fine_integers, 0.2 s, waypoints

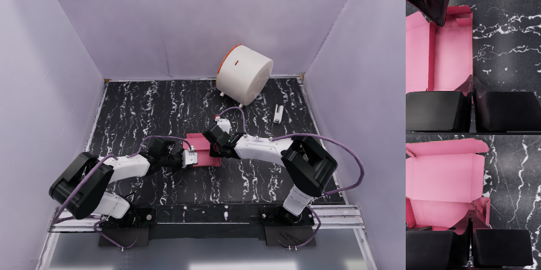R 274 -34 38, 54 16 -82, 4 -99 -17, 0. L 207 70 28, 11 -81 -57, -99 -4 -13, 1. Camera -127 16 856, 51 0 -86, -1 -100 0
27375,-3371,3815,-28450,107,-8489,0,20720,6975,2803,16628,-17070,9919,124

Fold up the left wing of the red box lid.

29378,-2784,4215,-28192,202,-8975,0,20714,6970,2807,16722,-17078,9893,0
